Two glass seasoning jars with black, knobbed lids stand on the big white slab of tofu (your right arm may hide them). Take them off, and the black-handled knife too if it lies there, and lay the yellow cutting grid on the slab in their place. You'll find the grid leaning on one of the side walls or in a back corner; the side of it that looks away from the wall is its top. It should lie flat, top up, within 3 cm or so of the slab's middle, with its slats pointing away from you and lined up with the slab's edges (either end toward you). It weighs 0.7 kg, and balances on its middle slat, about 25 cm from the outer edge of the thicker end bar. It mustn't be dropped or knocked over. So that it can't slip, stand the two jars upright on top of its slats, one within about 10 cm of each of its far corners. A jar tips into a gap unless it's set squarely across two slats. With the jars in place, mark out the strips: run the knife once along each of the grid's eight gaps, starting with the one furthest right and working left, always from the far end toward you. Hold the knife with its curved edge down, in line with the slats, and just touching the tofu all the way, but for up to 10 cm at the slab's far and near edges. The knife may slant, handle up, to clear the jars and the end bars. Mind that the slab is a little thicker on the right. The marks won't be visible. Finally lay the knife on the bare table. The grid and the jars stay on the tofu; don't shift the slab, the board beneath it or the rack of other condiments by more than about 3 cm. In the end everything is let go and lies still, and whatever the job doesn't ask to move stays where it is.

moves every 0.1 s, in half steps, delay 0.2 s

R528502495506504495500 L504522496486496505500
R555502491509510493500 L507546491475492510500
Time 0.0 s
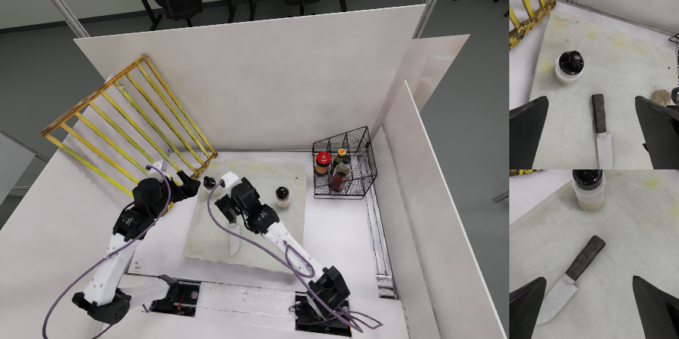C557 R453699342441552562573503568091 L414679354520545587593464497092

R577502486513514493500 L519568484463492516493
R588478491520518498500 L524568482462492518493
R591462501522522502500 L528558479464492518487
R589464509520524504500 L530550481467492515492
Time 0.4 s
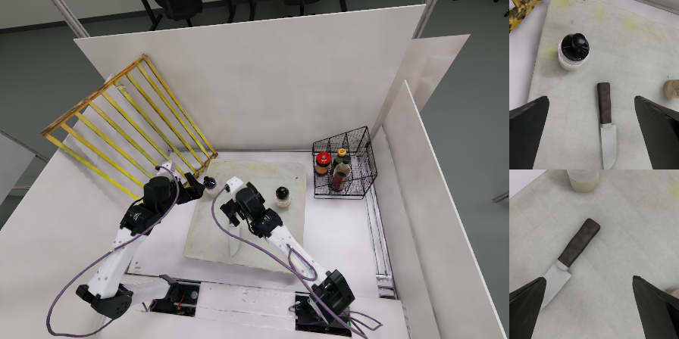C557 R461705338446556563576499565091 L417690352515561578596472503086

R590472513515526507500 L532548483467492515488
R590482515511530507500 L535550485468494517493
R592484517509532507500 L537554484468494517488
R592482517507534509500 L539556484468494517492
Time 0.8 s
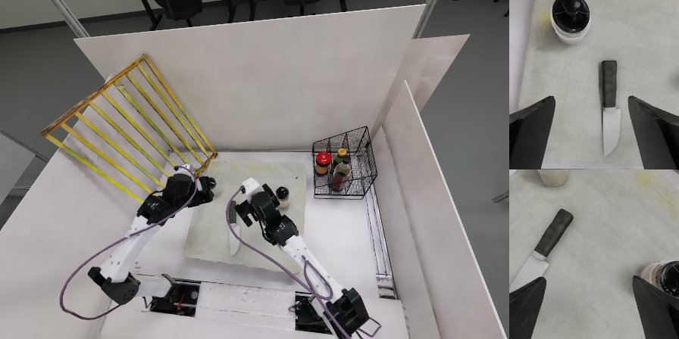C557 R476704339454552572583497555091 L424701350509576565598481508073

R586482516507532509500 L537552484471494517494
R578486517505530510500 L533544487475496514494
R566492514505524508500 L529536489479496512495
R554494513503520506500 L523526492483496510500
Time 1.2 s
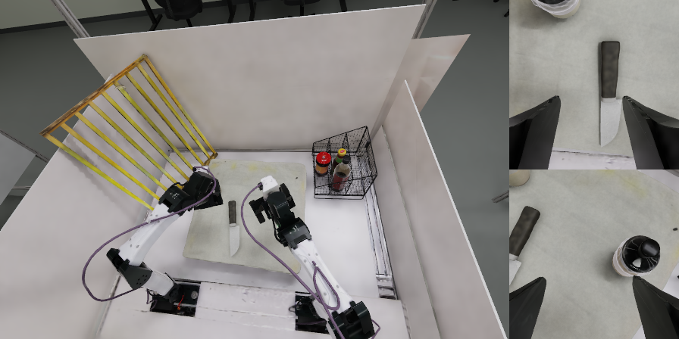C557 R489704341466552578591498541091 L431712348503586550599491510064

R543494512503516506500 L522518494487496507500
R535490509505512506500 L520512494488498505500
R529490505505510506500 L517508492490498505500
R518490502505506506500 L511500493494498503500
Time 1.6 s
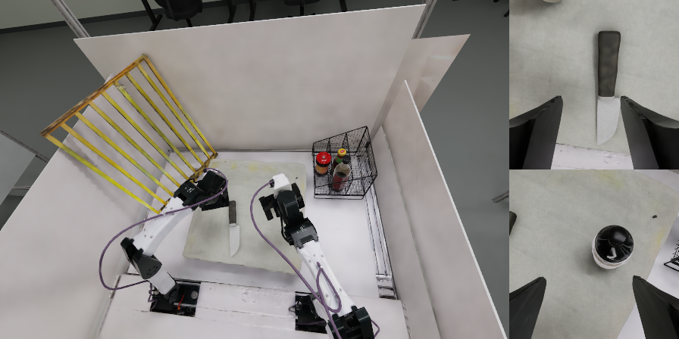C557 R497705343473552581594498533091 L435718348498591542599497511061

R514486503507506505500 L511498493496498502500
R513486505507506505500 L509498493496498502500
R517486504505506506500 L512500495494498503500
R519486506507508505500 L514504497494500503500
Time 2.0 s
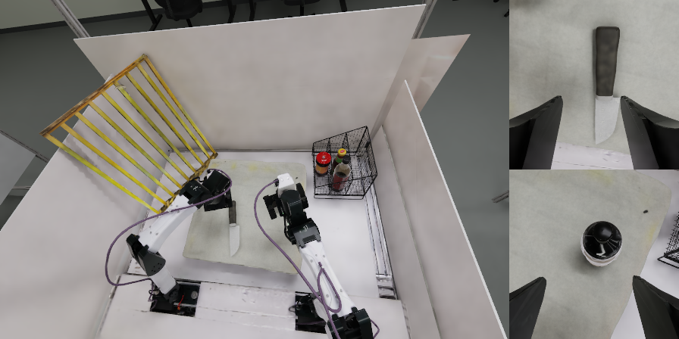C557 R500706343475553581595498530091 L436720347496592540599499511061

R517486506507506505500 L512504497494500503500
R508486503507504505500 L510498495
R502482504507502505500 L508492495
R498480504507502505500 L506488495
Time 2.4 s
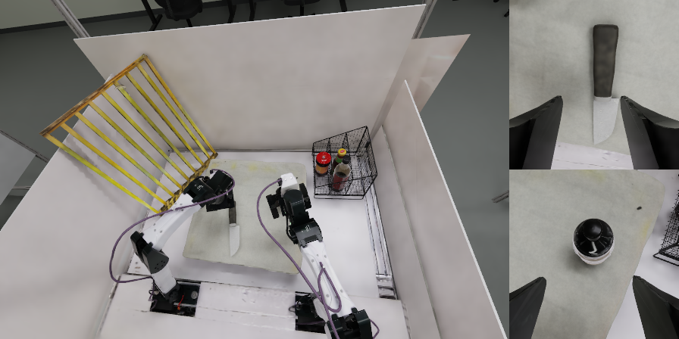C557 R503707344478554581596498527091 L437723347495593537599501511061

R498480502507502505500 L504486496
R498480502507502505500 L504486498
R498480502507500505500 L504486498
R498480502507500505500 L504488498
R498482504506500503500 L502496496
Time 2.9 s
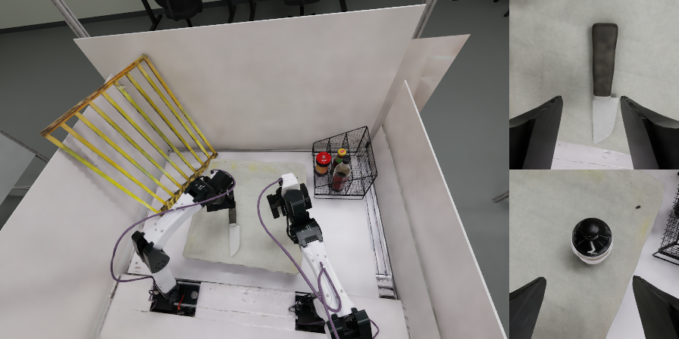C557 R503707344478553582596499527091 L438721347495593537599501511061

R498488504 L500502496
R498494504
R498496502
hold
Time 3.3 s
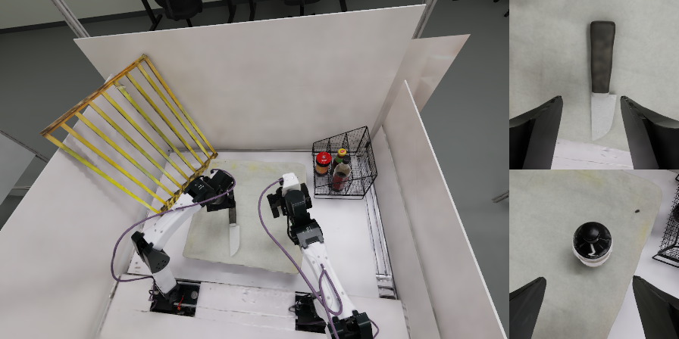C557 R503705344477551583596500527091 L438721346495593536599501511061

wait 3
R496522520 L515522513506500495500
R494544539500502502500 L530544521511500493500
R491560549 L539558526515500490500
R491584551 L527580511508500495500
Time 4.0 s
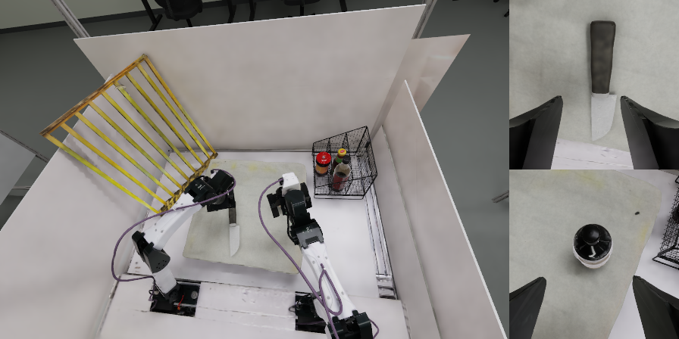C557 R502704346477549584596500527091 L440722347496593538599500511061

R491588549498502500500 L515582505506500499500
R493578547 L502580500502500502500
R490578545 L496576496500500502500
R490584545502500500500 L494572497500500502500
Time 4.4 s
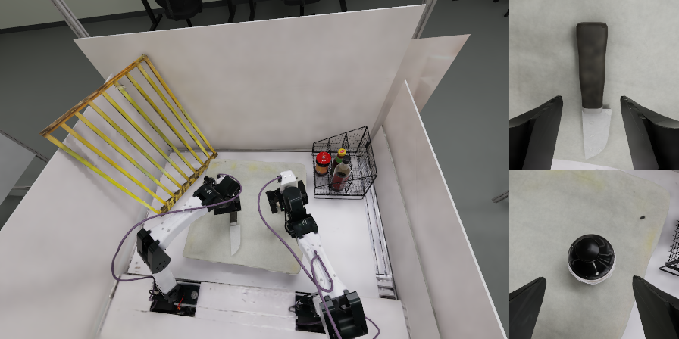C557 R501716353477551583597500526091 L442735346496593537599500510061

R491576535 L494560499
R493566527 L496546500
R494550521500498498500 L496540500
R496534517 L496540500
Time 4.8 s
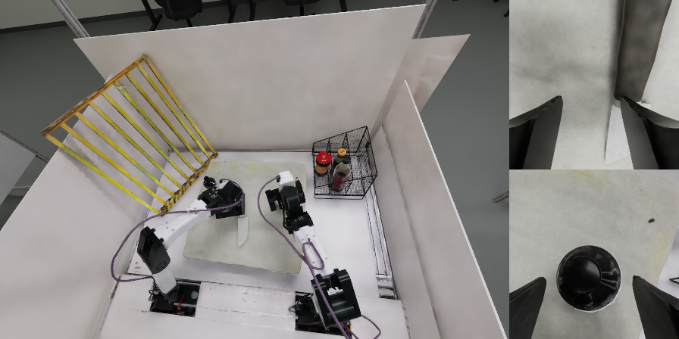C557 R499727358477551583597500526091 L442741346496593537599500510061

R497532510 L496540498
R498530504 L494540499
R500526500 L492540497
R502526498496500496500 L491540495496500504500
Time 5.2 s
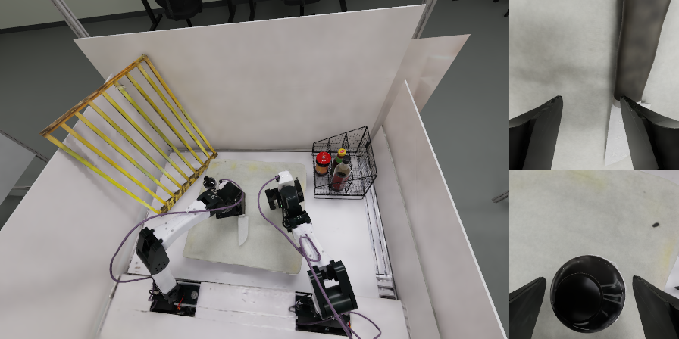C557 R499728361477549584596501526091 L442741346497592538599499510061

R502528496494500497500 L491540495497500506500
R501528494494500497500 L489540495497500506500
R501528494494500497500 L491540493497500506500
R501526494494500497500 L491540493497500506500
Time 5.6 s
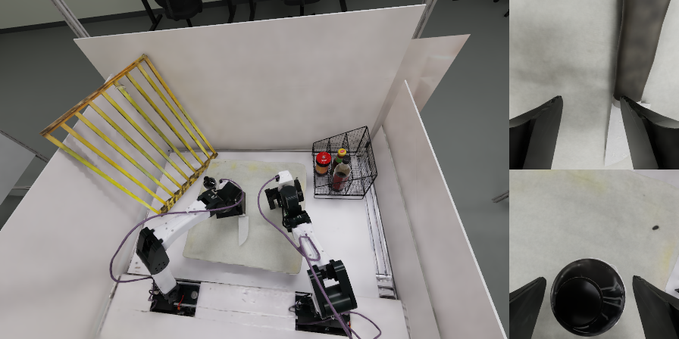C557 R499728361477548585596501526091 L442741346498592539599498510061

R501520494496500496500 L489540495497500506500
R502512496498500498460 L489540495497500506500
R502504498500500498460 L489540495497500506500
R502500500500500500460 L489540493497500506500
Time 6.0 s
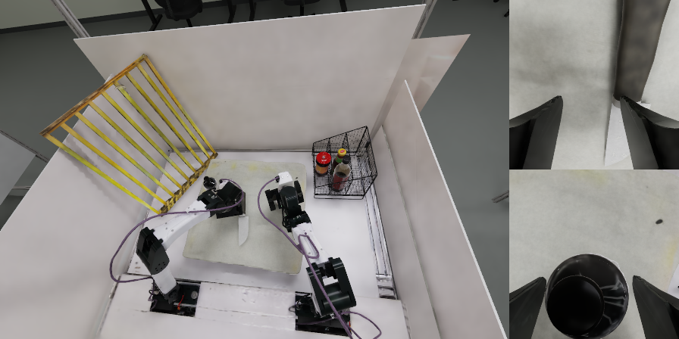C557 R499731361477551583596501526081 L442741346498592539599498510061

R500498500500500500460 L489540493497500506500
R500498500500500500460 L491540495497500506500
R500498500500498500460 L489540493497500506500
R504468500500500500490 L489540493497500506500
